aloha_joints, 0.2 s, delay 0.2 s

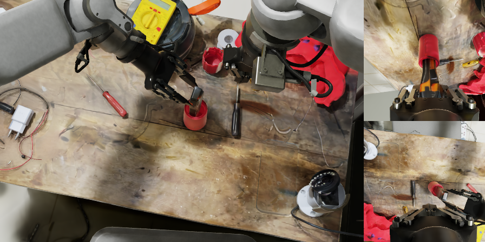R joints 47 49 -84 102 0 29 -65, 445 -105 298, 2 11 -99, 4 99 11, 0. L joints -16 -63 80 -64 130 9 -58, 466 -27 147, -27 -68 -68, 94 -34 -3, 37. Camera 119 -22 1116, 29 2 -96, 5 -100 0
[-0.271, -1.100, 1.393, -1.111, 2.272, 0.157, -1.019, 0.42, 0.816, 0.862, -1.474, 1.786, -0.003, 0.507, -1.132, 0.00]

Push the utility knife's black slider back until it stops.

[-0.268, -1.114, 1.395, -1.091, 2.270, 0.158, -1.035, 0.84, 0.816, 0.862, -1.474, 1.786, -0.003, 0.507, -1.132, 0.00]
